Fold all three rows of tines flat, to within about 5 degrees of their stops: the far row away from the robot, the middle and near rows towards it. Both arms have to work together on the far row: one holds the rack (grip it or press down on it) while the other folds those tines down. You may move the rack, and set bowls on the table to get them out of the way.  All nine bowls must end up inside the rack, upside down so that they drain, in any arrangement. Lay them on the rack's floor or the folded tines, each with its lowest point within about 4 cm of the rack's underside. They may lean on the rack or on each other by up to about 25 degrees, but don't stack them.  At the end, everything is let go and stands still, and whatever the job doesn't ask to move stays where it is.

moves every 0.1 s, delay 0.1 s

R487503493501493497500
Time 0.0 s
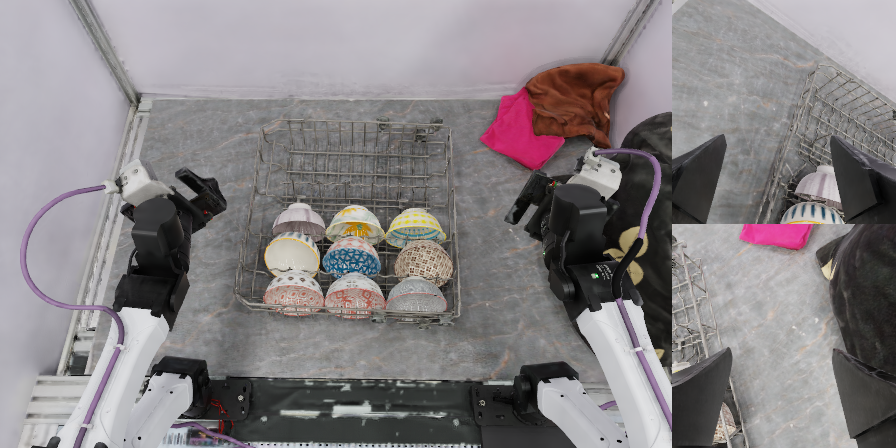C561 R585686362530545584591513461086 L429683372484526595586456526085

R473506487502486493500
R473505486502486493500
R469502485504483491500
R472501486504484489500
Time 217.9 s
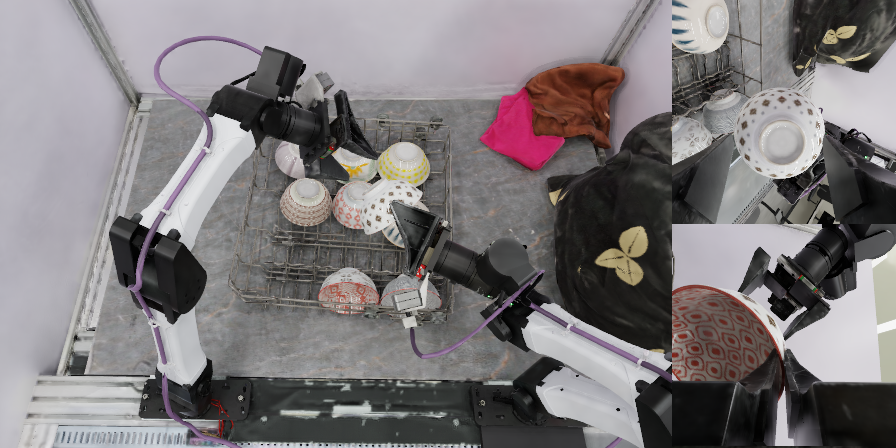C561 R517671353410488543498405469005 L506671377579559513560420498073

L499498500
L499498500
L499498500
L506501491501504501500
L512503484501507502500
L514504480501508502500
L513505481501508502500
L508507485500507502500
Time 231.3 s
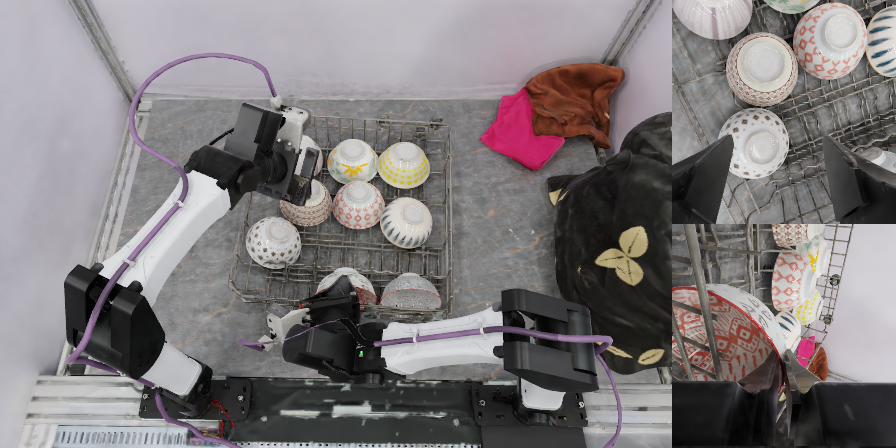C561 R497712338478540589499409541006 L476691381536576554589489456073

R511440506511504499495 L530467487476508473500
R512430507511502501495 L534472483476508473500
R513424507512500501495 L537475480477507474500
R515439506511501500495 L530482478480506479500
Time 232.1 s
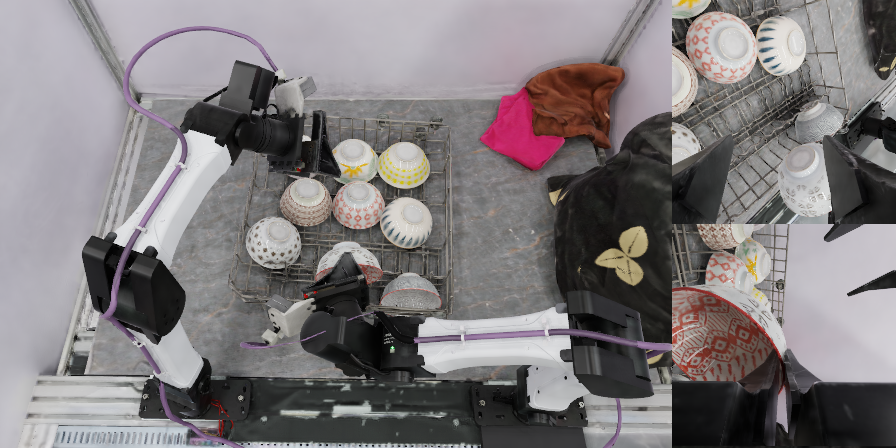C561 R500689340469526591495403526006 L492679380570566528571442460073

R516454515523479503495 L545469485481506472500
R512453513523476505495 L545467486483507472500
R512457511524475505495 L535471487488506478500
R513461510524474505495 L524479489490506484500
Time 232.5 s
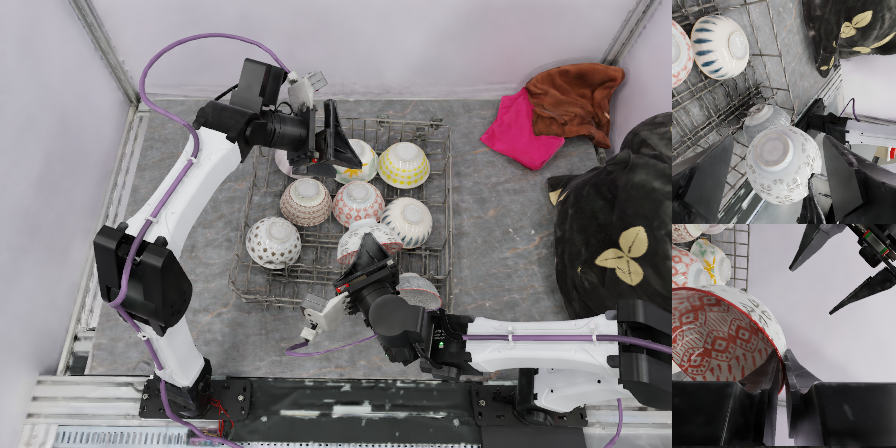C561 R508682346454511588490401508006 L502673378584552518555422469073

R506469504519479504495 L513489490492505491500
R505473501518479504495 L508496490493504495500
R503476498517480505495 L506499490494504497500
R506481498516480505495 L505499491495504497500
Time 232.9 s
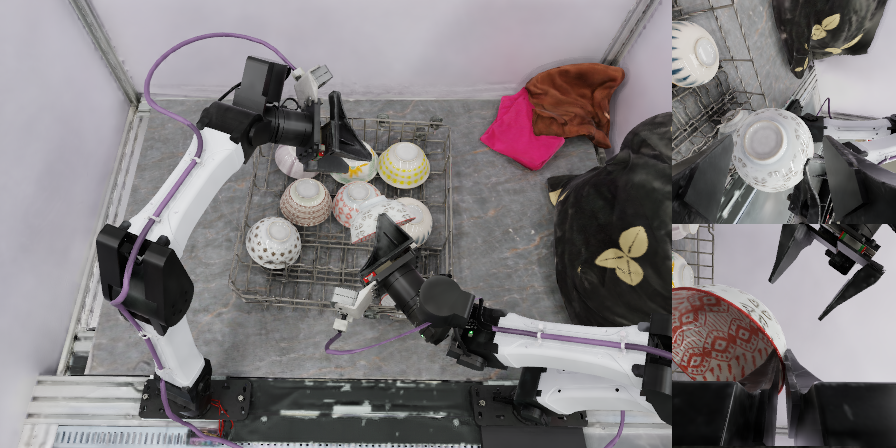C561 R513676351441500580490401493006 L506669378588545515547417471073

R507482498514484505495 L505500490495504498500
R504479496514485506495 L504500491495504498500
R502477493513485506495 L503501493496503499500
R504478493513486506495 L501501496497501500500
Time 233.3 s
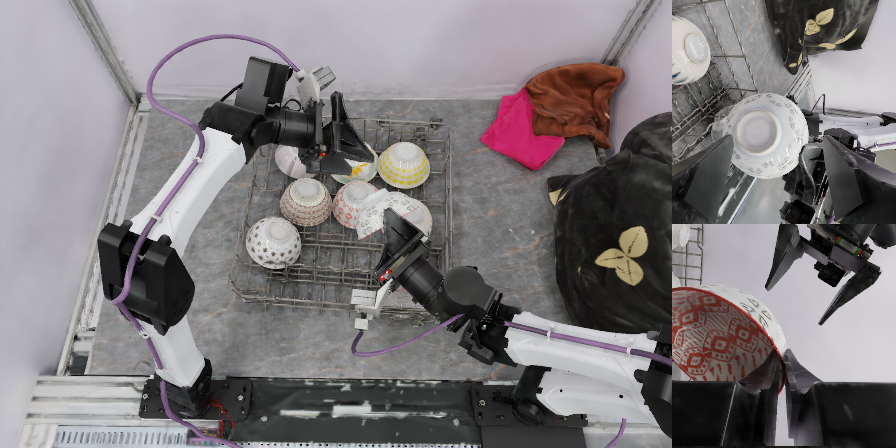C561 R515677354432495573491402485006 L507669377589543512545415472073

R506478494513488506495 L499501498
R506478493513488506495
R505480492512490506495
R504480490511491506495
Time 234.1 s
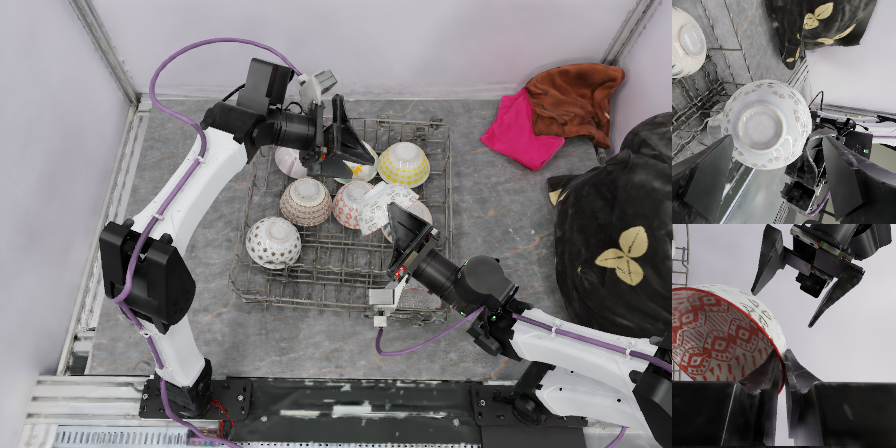C561 R516675355423489563495403478006 L507670376590544510545414474073

R504484492508498505495 L500498501
R505485493507499504495
R504485495506499504495
R503487497505500504495
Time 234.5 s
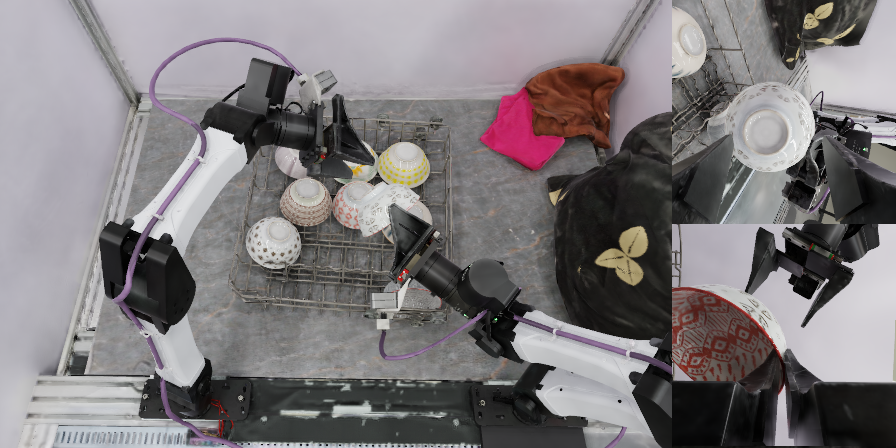C561 R517674354422486561497403474006 L507670376590544510545414474073

R502490499503500503495
R501497500
R500502501
R500504501
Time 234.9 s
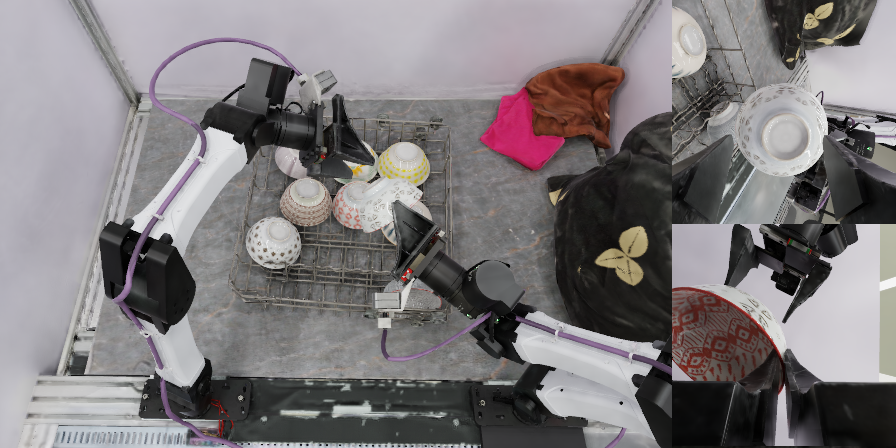C561 R517670353422480560501405470006 L507670376589544510545414474073

R499504501
R499504501
R499504501
R499504501 L500498500
R499504501 L500498500
R499504501 L500498500
R499504501 L500498500
R499504501 L507499493504505500500
R499504501 L514501486506510501500
R499503501 L514501486506510501500
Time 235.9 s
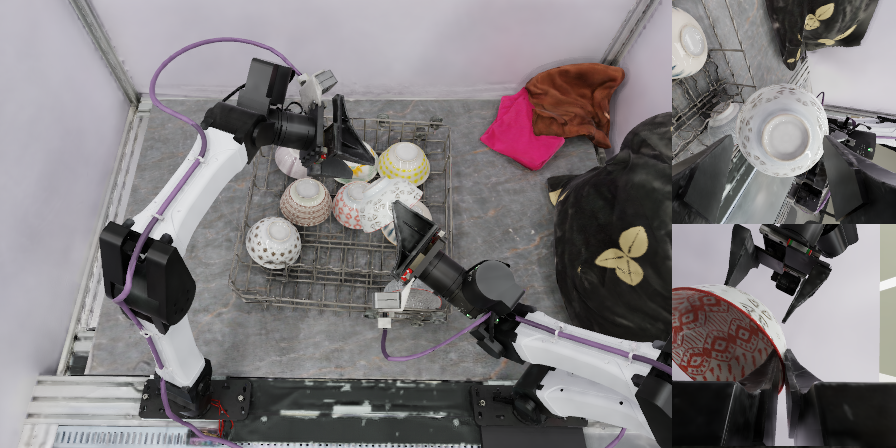C561 R517670353422480560501405470006 L508670375589544509545415473073

R499502500 L511504488506509502500
R500501500 L507509492504507503500
L505513493501506503500
L507515493500506503500
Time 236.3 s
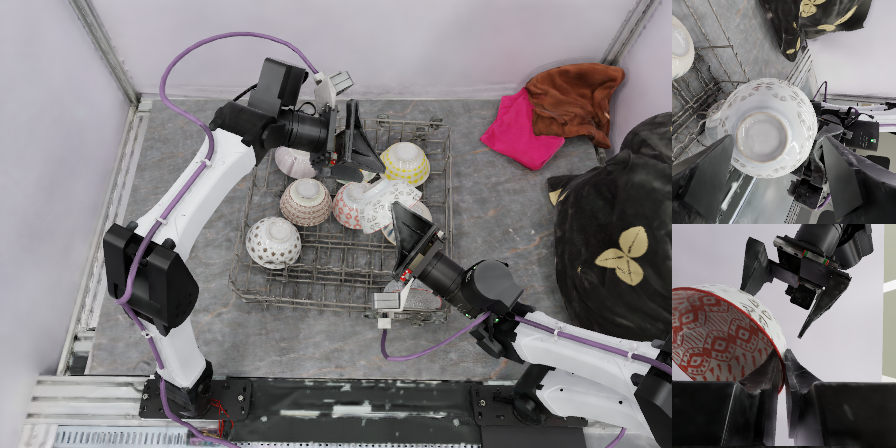C561 R517671353422482560500404471006 L512668371590544505542417464073

L507518493498505503500
L506519495497504503500
L505518495497504503500
L504518496497503502500
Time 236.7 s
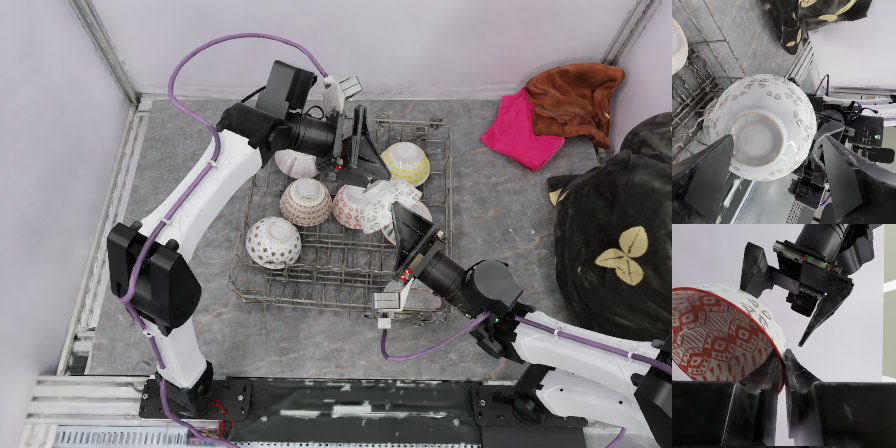C561 R517671353422482560500404471006 L514669368590544502542417462073

L504518496497503502500
L504518496496503502500
R500498500 L504518496496503502500
R500498500 L504517496496503502500
R500498500 L503517496496503502487
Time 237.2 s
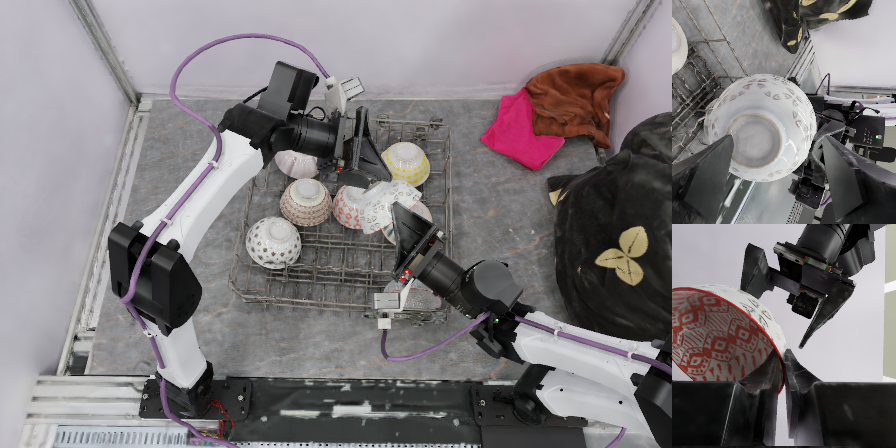C561 R517671353422482560499404471006 L514669368589545502542418462073

R500498500 L503517496496503502487
R500498500 L503516496496503502490
R500497500 L503512495496502501500
R500495499 L502509494497502501500
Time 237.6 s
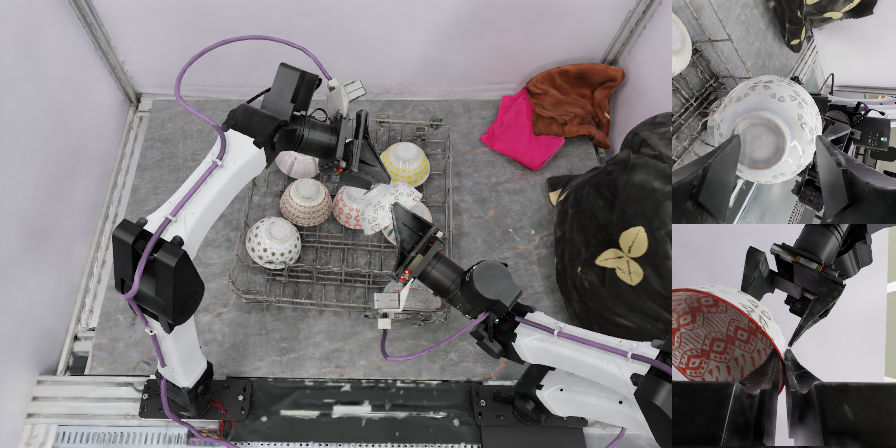C561 R517672354422484561498404472006 L515671369589546501543418462061

R500493499 L501506494497502500500
R500492499502500502495 L500503494497502500489
R500491499502500503495 L500502494497501500489
R500491499502500503495 L500501495497501500491
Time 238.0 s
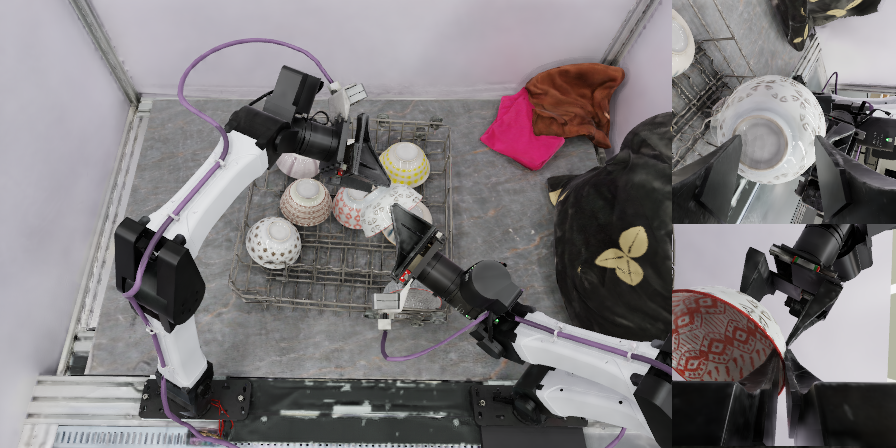C561 R517673354422485561497404473006 L515673369588547500543419461056

R501491499502500502495 L501498493496501499500
R501491500502500502495 L501498493496501499500
R501491500502500502495 L501498493496501500500
R500491499502500502495 L501498493497501499500
R500491499502500502495 L501497494497501499460
R500491499502500502495 L500497494497501500460
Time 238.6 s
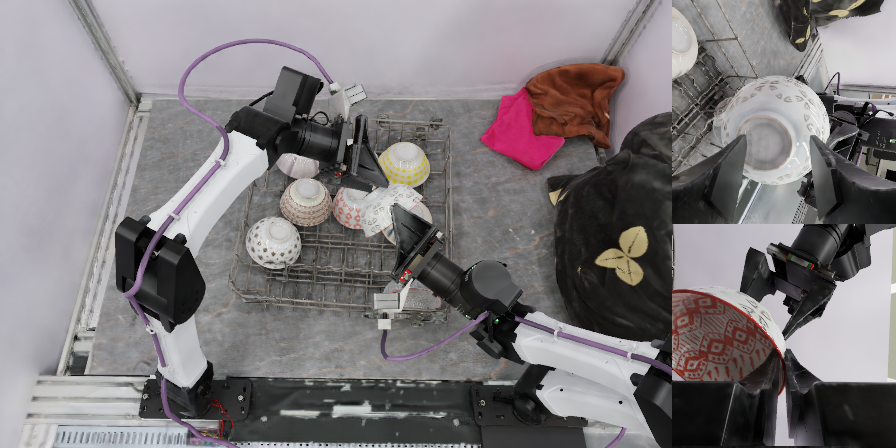C561 R517673354422484561498404473006 L515674369588547501544419461046

R501493500 L500495494497502499460
R501489500504500502495 L499496497498501500484
R502488500504500503495 L499496498499501501490
R501486499505500503495 L499498498
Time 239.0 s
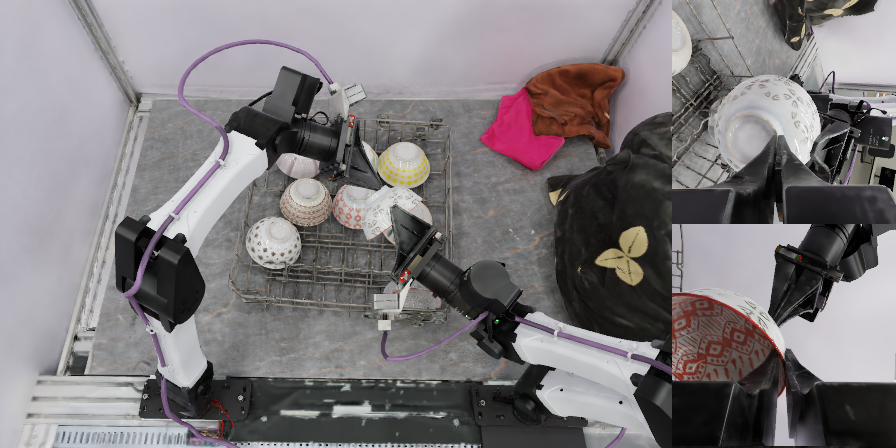C561 R517675354422487561497403475006 L515673369589545499542417462000

R501486498505500503495 L499498498
R500489499504500502495
R500490499504500502495 L499501499
R500490499504500502495 L499502499
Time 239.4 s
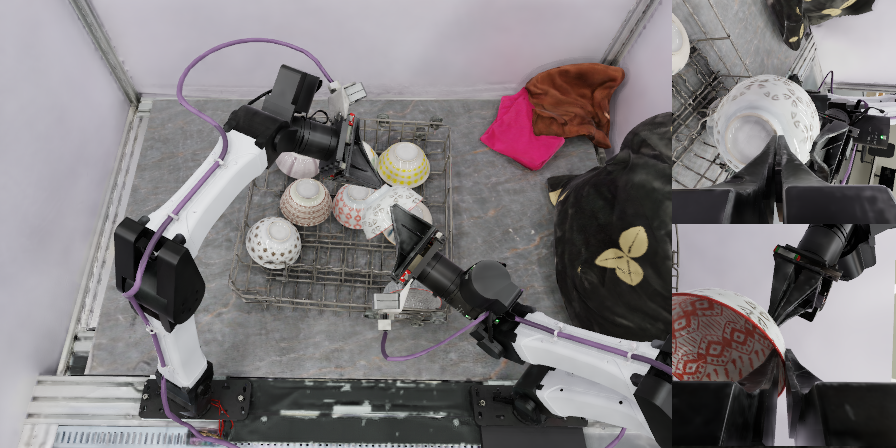C561 R517674354422485561498403474006 L515672369589545499541417462000

R500490499504500502495 L499502499
R500491499503500502495 L499503499
R500491499503500502495 L499503499
R501491499503500502495 L499503499
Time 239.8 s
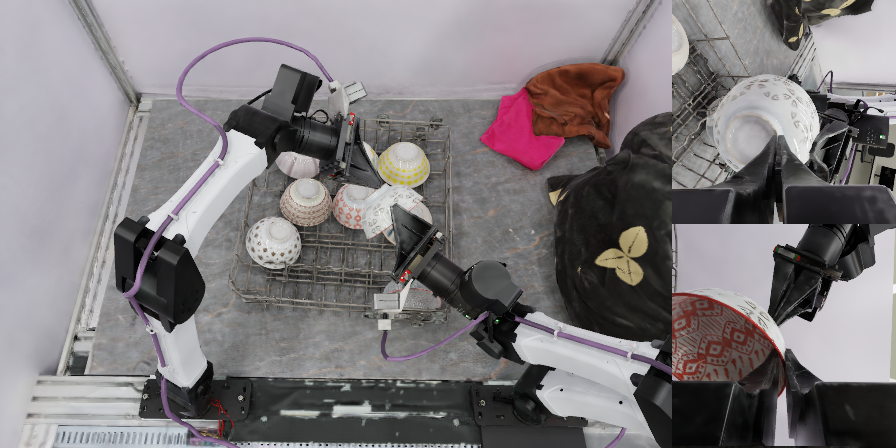C561 R517673354422485561498404474006 L515672369589545499541417462000

R501491500503500502495 L498503499
R501491500503500502495 L499503499
R500491499503500502495 L499503499
R500491499503500502495 L498503499
R500491499503500502495 L498503499
R501491499503500502495 L499503499498500502540
R501491499503500502495 L499503499498500502540
R501491499503500502495 L498503499499500502540
R500492499502500502495 L498504502500499502536
R500493500 L499504502500499502532
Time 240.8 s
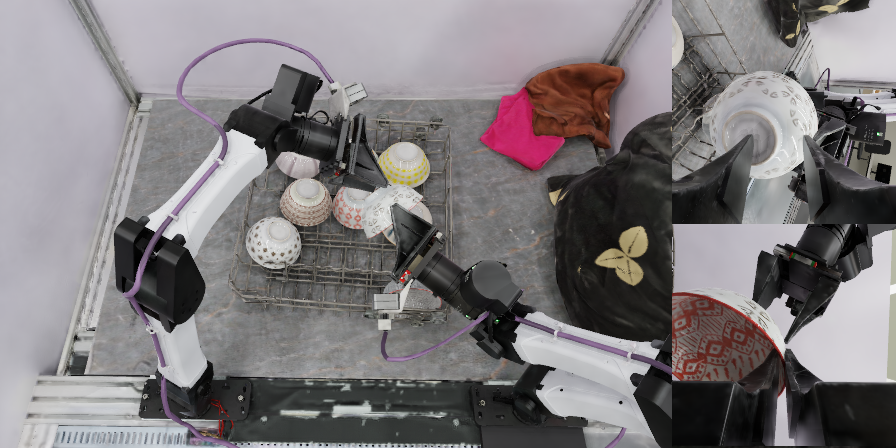C561 R517673354422485561497404472006 L515671368590544497540416463046

R501493500 L499504503501499502521
R501494501 L499503505
R501493500 L499503505
R500494500 L499502505
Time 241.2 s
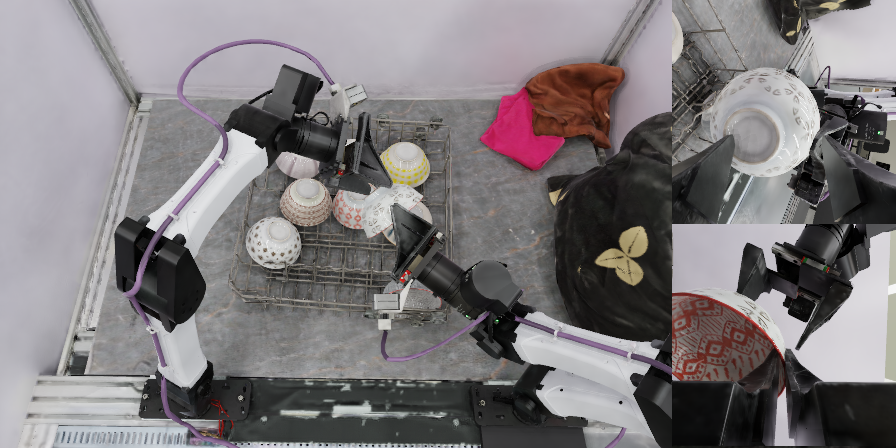C561 R517673353422484561497404472006 L515672367589545496541416464071

R500494500 L499502505
R500494500 L500502504
R500494500 L500501504
R501494500 L499499504
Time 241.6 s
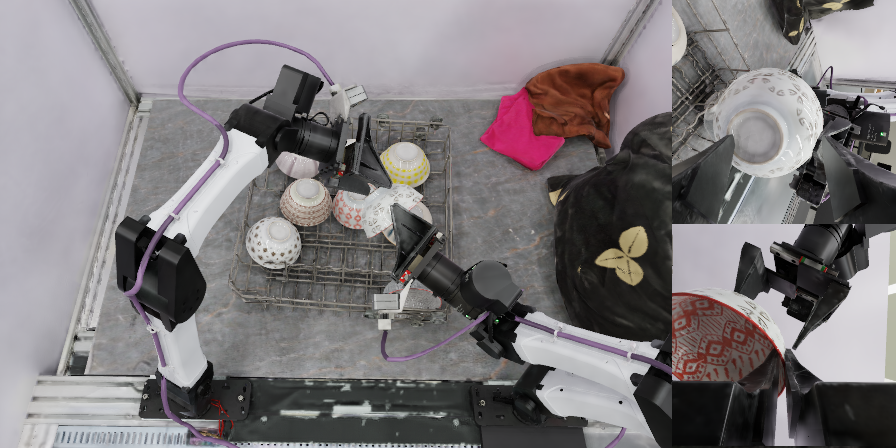C561 R517673353422484561497404472006 L515673367589546497542417464072

R501494500 L498498504
R501494500 L495494507502498499500
R500494499 L491489511503496498500
R500495499 L490489512504496498500
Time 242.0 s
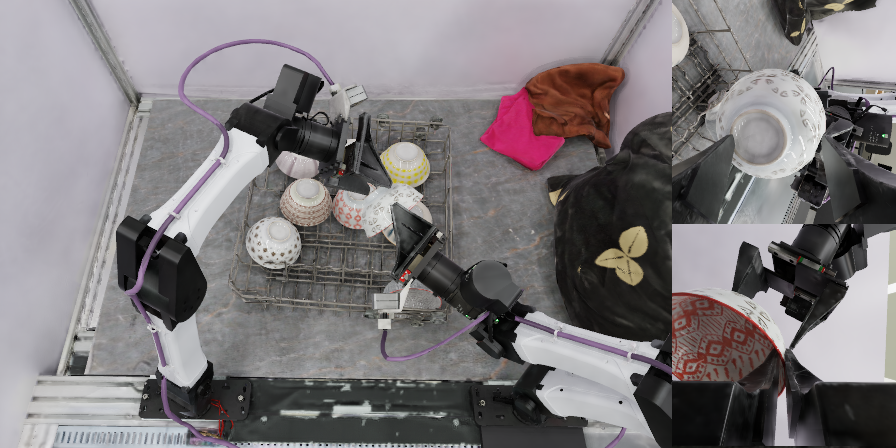C561 R517672354422484561498404471006 L514673368588547497543417464072

R500497499 L491488511504496498500
R501511500498500498495 L492488512506496498500
R501512500497500498495 L493490512506496498500
R501512500497500498495 L493490512506496498500
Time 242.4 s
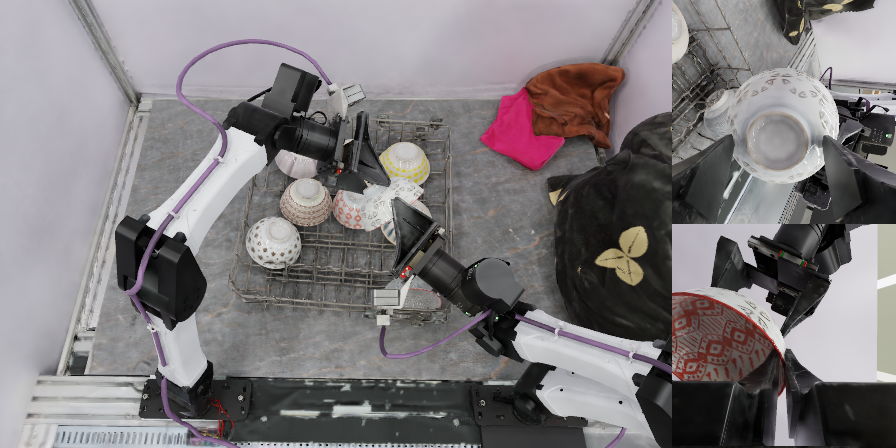C561 R517668354423479560501405469006 L514673368588547497543416466073

R500512499497500498495 L493490512506496498500
R500512500498500498495 L493490512506496498500
R501512500498500498495 L494490510506497498500
R501512500498500498495 L495490509506497498500
R500514500497500497495 L496491507505498498500
R499516500496500496495 L499491504505499498500
R499516501496500496495 L499491503505500498500
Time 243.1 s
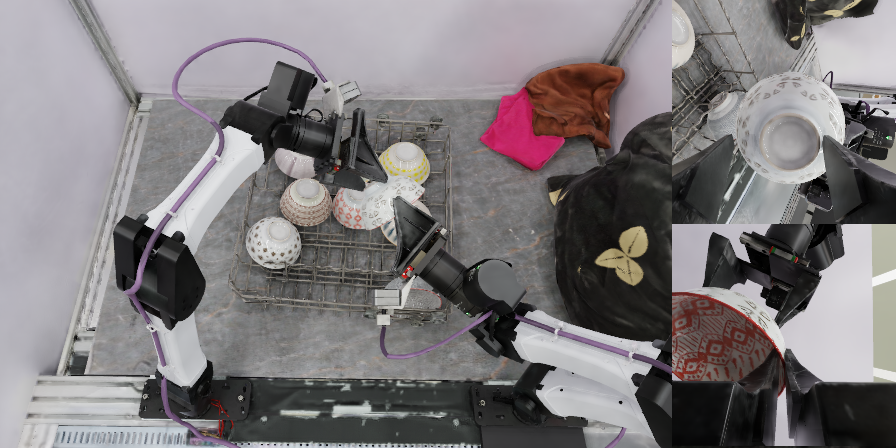C561 R518667353423477560503406467006 L513672370588547499544417466073

R499515502496500496495 L499492502504500498500
R498514502496500496495 L499492499503501498500
R498511501497500496495 L500494498
R498510501497500496495 L501497498
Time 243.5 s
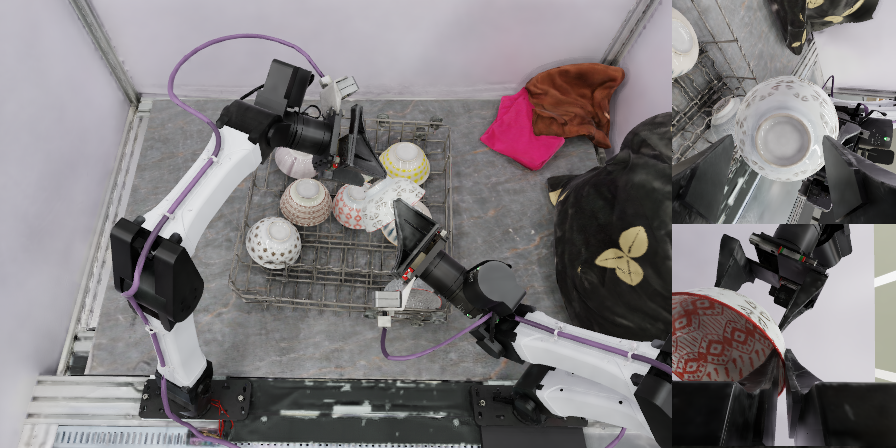C561 R518668353423478560503405468006 L512671371589546502543418463073

R498509502497500497495 L501500498
R499507501498500498495
R499503500
hold
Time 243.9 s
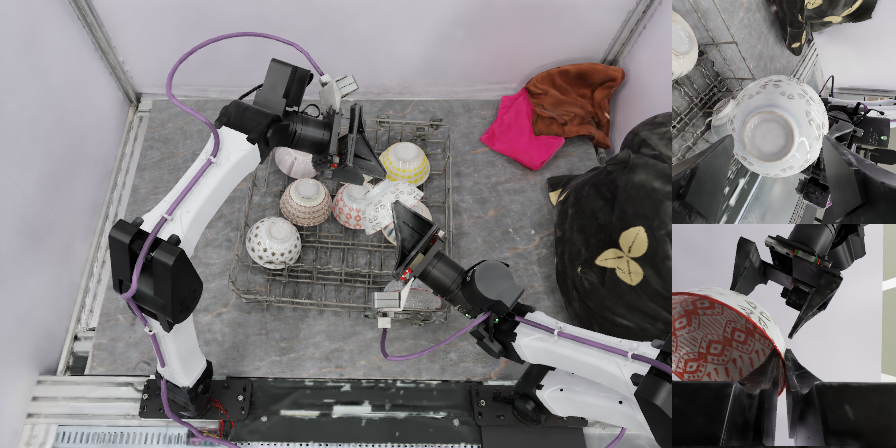C561 R518670353423481560500404470006 L512670371589545503543418462073

hold
hold
hold
L502506499492499500500
L503512500486497501500
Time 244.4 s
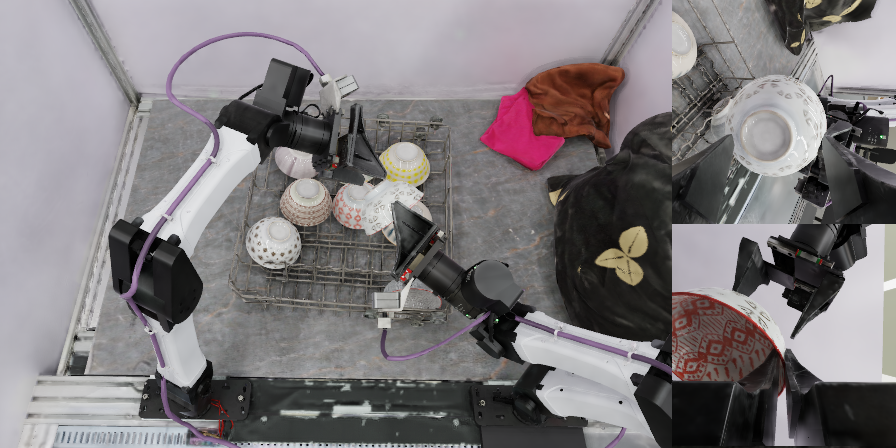C561 R518671353423482560500404471006 L512670371589545502542418462073

L503514501484496501500
L503517502483496502500
L504519501485497503500
L505520500488498503500
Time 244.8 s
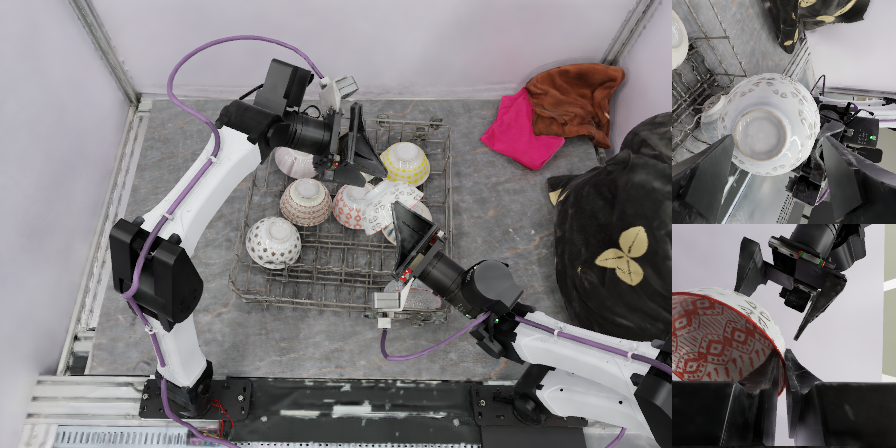C561 R518671353423482560500404471006 L513670370590544500542415468073

L505519498490499503500
L507518495491500503500
L508519494491501503500
L508519494491501503500
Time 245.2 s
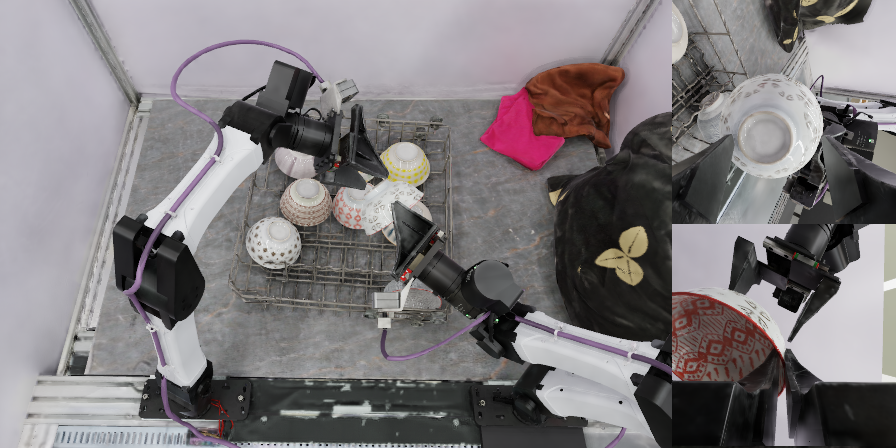C561 R518671353423482560500404471006 L513671370589545500543414472073

L508519493492502503500
L508520494492502503500
L507519495492501503500
L506519496492501503500
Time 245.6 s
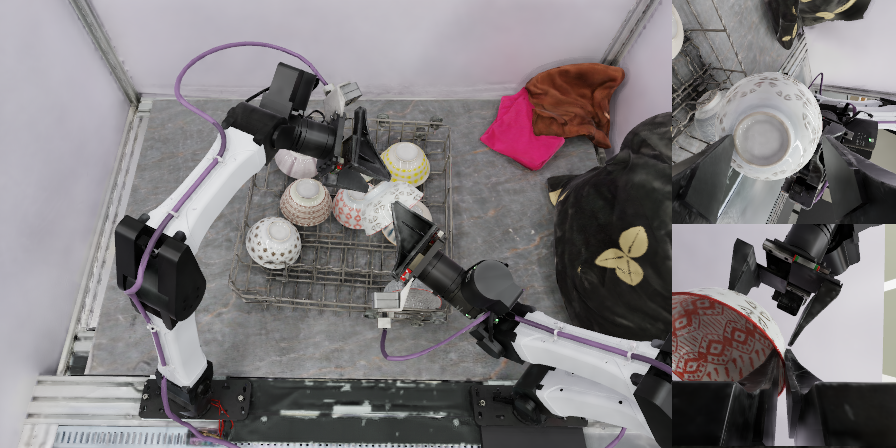C561 R517671353422482561500404471006 L514672369589545498543414472073

L505518496492500503486
R501498500 L505518496492500503486
L505517496492501503489
L506515494492501502500
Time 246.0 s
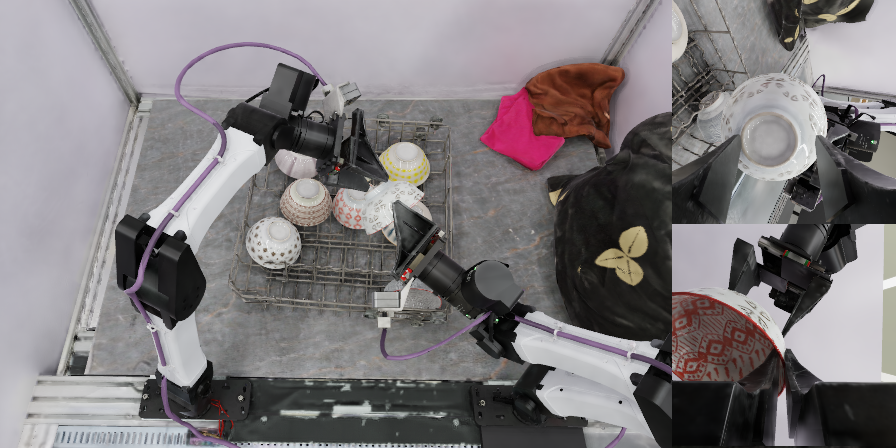C561 R518671354423481561500404470006 L514673370589546499544414473060

L506514494492501502500
R499497500 L505511493493501502500
R499494499 L505507493495502501500
R499492499 L504504493496502501489
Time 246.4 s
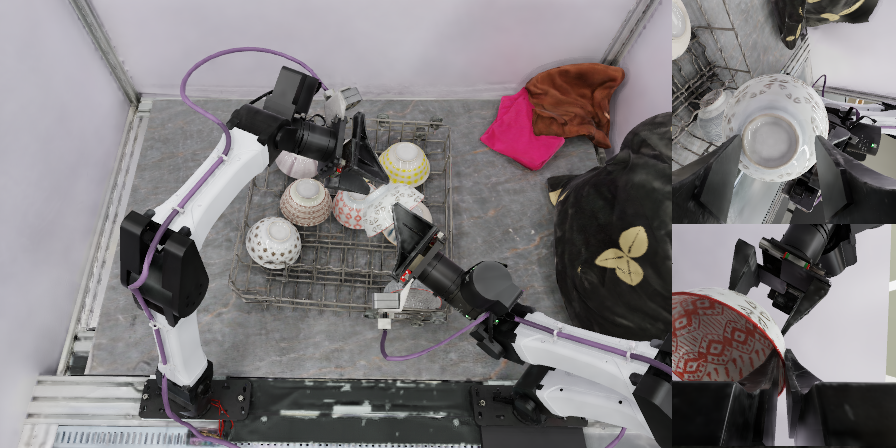C561 R518673354423484562498404472006 L514676370588547497545414476060

R499491498502499502495 L503502493497502501489
R499491499502499502495 L503501492498502500491
R498490498502498502495 L503497490498503499500
R499490498502498502495 L503497490498503499500
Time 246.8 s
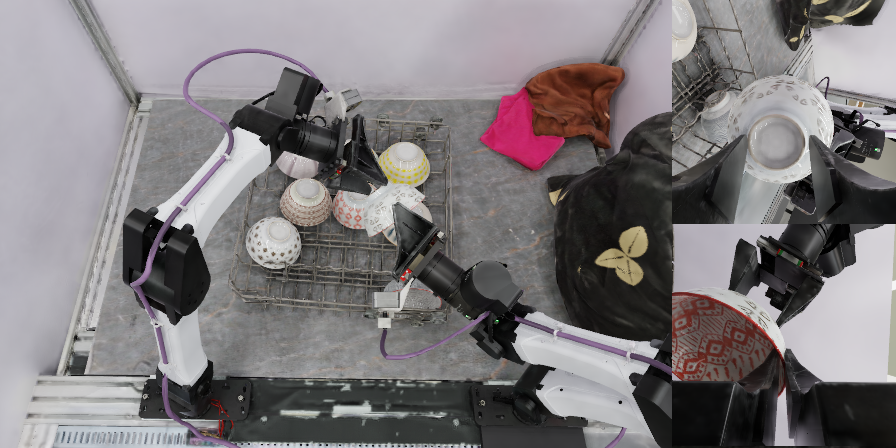C561 R518673354423485562497404473006 L514677371588548498546414477050

R498490498503498502495 L503496490498503499500
R498490498503498502495 L503496490498503499460
R498490497503498502495 L503496490498503499460
R498489497503498502495 L503497490498503499460
R500480497506499505495 L500499493498502501486
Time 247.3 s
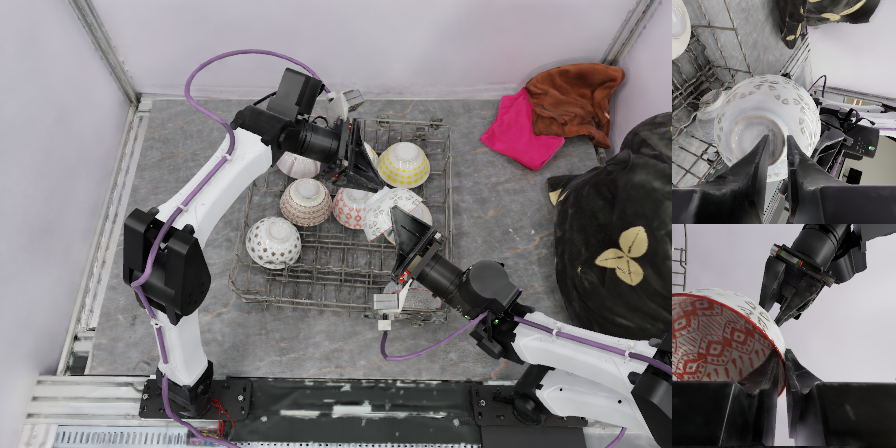C561 R518676354422488562495403476006 L515677370588547497545413477011

R501479498506500505495 L500499493499501501492
R502478498506500505495 L499500494
R502478498506500505495 L500500494
R502478498506500505495 L499501494
R501478498506500505495 L499501494
R501478498506500505495 L499501494
R501479498506500505495 L499500494
R502479498506500505495 L499501494
R502479498506500505495 L499501494
R502478498506500505495 L499501494
R501479498506500505495 L499500494
R501478498506500505495 L499500494
R501479498506500505495 L499501494
R502479498506500505495 L499501494
R502478498506500505495 L499500494
R502479498506500505495 L499501494
R501478498506500505495 L499501494
R501478498506500505495 L499501494
R501479498506500505495 L499501494
R502479498506500505495 L499501494499501501540
R502478498506500505495 L499501494499501501540
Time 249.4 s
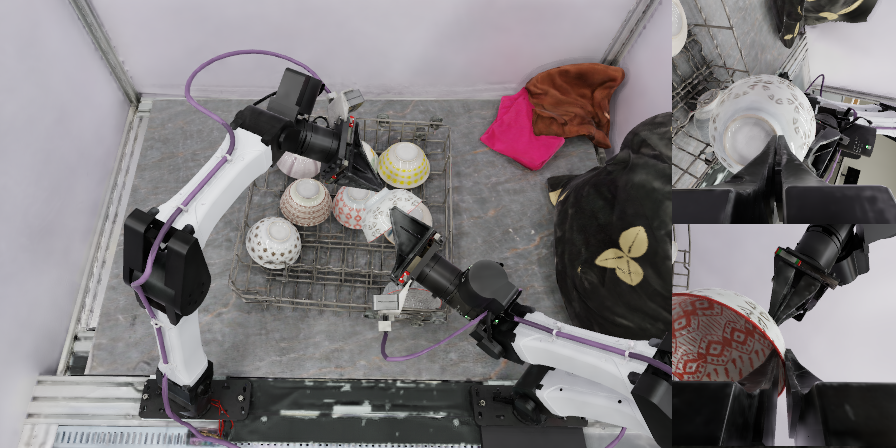C561 R517677354422489561495403476006 L515676370589546496544413478002

R502479498506500505495 L499501494499501502540
R502480498506500505495 L498501495499501502537
R502481499505500505495 L499501496500501502533
R502481499505501505495 L499501497500501501521
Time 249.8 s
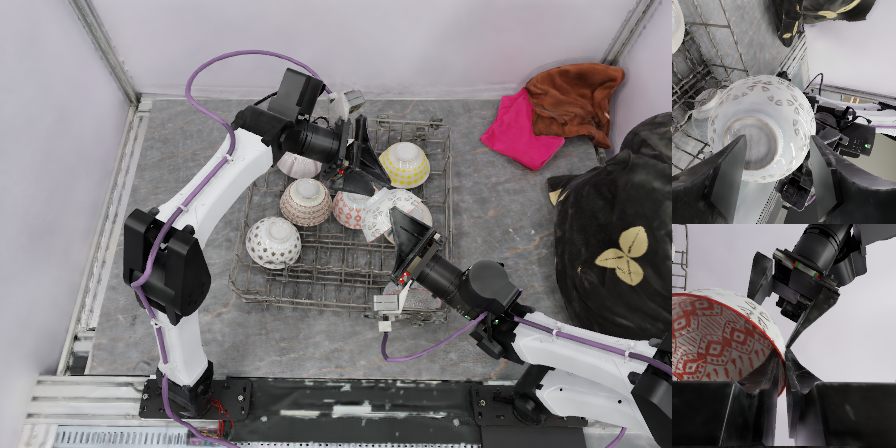C561 R517676354421488561496403475007 L516676369589546495544413478061

R502481499505501505495 L499501498
R502482499505501505495 L499500498
R503482500505501505495 L499500498
R503482500505501505495 L499500498
R503482500505501505495 L499500498
R502482499505501505495 L499500498
R502482499505501505495 L498500499
R502482499505501505495 L497499500500499501500
R503482500505501505495 L495497502
R503482500504501505495 L494496504500498501500
R502483500504501505495 L492495506501497500500
